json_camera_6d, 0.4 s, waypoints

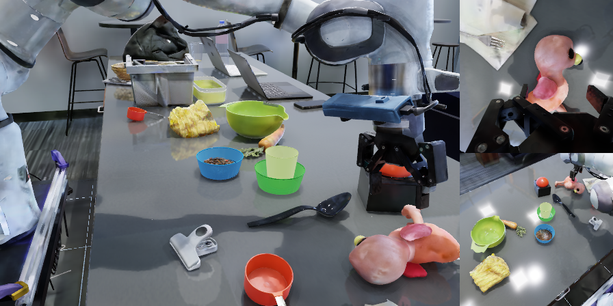R 267 77 639, 8 98 20, -45 -15 88, 84. Camera 435, 1 -93 -38
{"arm": {"position": [0.267, 0.077, 0.639], "rotation": [-0.891, 0.157, -0.426, -0.448, -0.147, 0.882], "gripper": 0.084}}

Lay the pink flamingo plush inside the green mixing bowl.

{"arm": {"position": [0.280, 0.161, 0.661], "rotation": [-0.893, 0.159, -0.422, -0.444, -0.145, 0.884], "gripper": 0.084}}
